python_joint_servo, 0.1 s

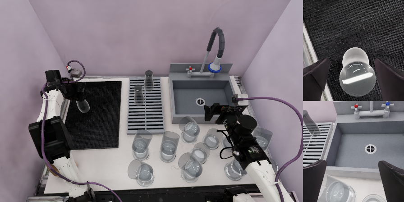R joints 9 53 42 4 2 9, 345 -246 273, 98 13 -13, 11 -98 -15, 85. L joints 19 120 102 -33 24 26, 513 432 131, 68 -18 -71, -26 -97 -1, 72. Camera -85 46 934, 57 -1 -82, 0 -100 1
right.servo_j([0.164, 0.929, 0.728, 0.064, 0.036, 0.155])
right.gripper.move(0.085)
left.servo_j([0.338, 2.091, 1.786, -0.584, 0.410, 0.458])
left.gripper.move(0.072)

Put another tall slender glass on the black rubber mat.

left.servo_j([0.337, 2.081, 1.900, -0.693, 0.409, 0.459])
